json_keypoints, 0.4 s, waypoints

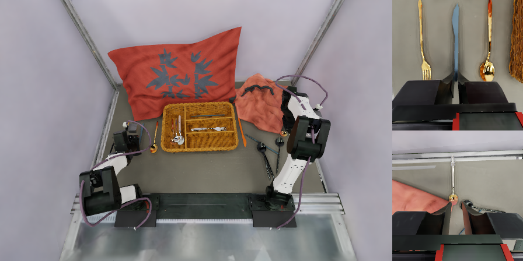R 346 -448 82, -6 -56 -83, -100 5 4, 28. L 277 347 23, 68 1 -73, 0 -100 -1, 7. Camera -165 -2 963, 50 4 -86, 0 -100 -4
{"right": {"points": [353.1, -380.9, 181.5, 370.1, -449.0, 81.2, 322.3, -446.7, 83.0]}, "left": {"points": [194.8, 346.2, 110.7, 277.0, 333.2, 23.1, 277.0, 360.7, 23.4]}}

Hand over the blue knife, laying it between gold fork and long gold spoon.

{"right": {"points": [365.8, -402.1, 172.6, 382.1, -475.9, 76.3, 333.8, -471.8, 77.3]}, "left": {"points": [196.6, 347.3, 107.8, 279.3, 337.0, 20.9, 279.3, 357.0, 20.9]}}
